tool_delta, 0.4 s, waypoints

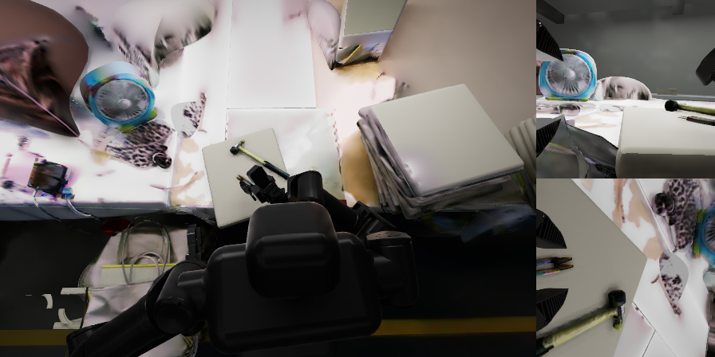R -78 956 361, -55 62 56, 69 -4 72, 41. L -269 984 178, -15 0 99, 0 100 0, 59. Camera 1080, 0 94 35, 100 0 0

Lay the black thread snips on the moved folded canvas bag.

R505500496500501500501 L500500500500500500501
